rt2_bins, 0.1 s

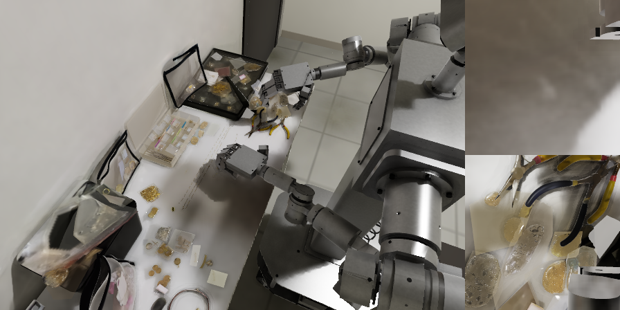R 362 -267 125, 6 -1 -100, -100 0 -6, 88, tips -59 -45 148, -86 -145 147, -62 -164 144, -6 -90 63. L 418 23 24, -8 -19 -98, 98 18 -11, 78, tips -59 70 138, -74 155 130, -53 184 130, -11 105 33. Camera 212 605 954, 23 -54 -81, -92 -39 0

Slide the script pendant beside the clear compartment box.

0 128 128 128 128 128 128 68 128 128 128 128 128 128 128 128 128 128 128 128 128 128 128 128 128 128 95 128 128 128 128 128 128 128 128 128 128 128 128
